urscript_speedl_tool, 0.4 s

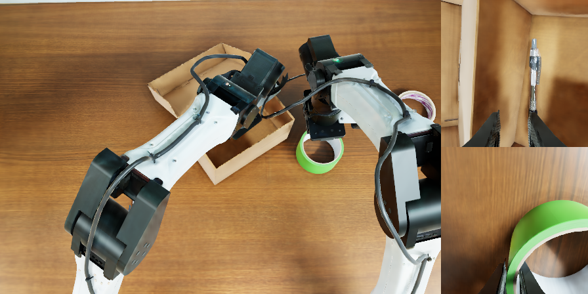R 215 868 375, 10 99 7, 5 6 -100, 10. L 24 818 400, -7 88 47, 62 41 -67, 20. Camera 916, 1 93 36, 100 -1 0

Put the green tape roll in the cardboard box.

speedl(in_tool([0.006, -0.015, -0.085, 0.05, -0.01, -0.02]), a=5) # right
rq_move(255) # right
speedl(in_tool([-0.074, -0.028, -0.074, -0.06, -0.10, -0.29]), a=5) # left
rq_move(202) # left
